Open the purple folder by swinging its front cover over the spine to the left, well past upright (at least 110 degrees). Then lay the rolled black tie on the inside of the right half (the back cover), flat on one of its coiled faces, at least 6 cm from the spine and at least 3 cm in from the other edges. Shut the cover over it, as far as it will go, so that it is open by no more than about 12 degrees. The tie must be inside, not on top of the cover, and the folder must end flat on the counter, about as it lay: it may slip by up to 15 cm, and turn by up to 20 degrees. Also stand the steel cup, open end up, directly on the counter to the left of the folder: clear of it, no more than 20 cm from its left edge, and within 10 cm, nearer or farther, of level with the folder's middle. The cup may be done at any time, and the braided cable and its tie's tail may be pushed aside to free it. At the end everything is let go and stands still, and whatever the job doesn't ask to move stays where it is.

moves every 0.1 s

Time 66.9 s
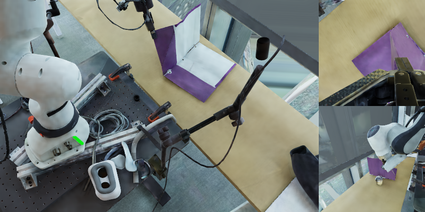C559 R495697456529585456494548588002e435565403

R505492505505501504498
R502492505504500504498
R499492506504500503498
R498492506504499503498
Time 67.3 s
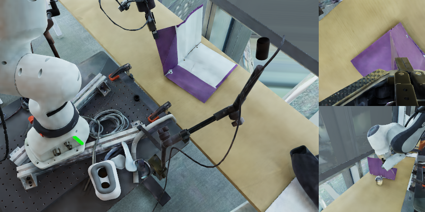C559 R496697456529585456495547588002e436565402

R498492506504500503498
R498492505504500503498
R499492503503500503498
R499494501502500502498
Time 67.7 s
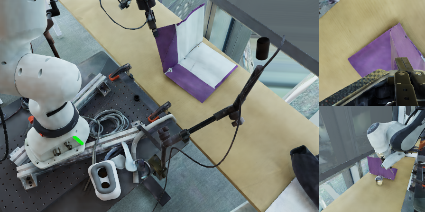C559 R496695458527587459494544589002e436564402

R499497500
R497501499
R497503498
R497503498
